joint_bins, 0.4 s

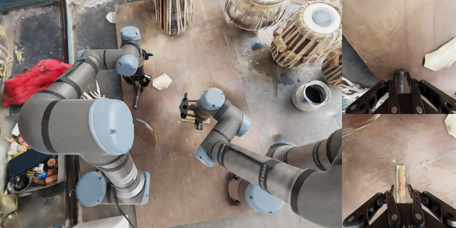R joints -37 -93 -143 -30 93 -33, 314 -93 16, 1 8 -100, 100 -8 0, 47. L joints -88 -112 -108 -70 93 8, 467 200 16, -34 4 -94, -13 -99 0, 34. Camera 82 -3 968, 26 4 -97, 3 -100 -3

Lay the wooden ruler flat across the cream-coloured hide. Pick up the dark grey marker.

128 128 128 128 128 128 135 128 128 128 128 128 128 100
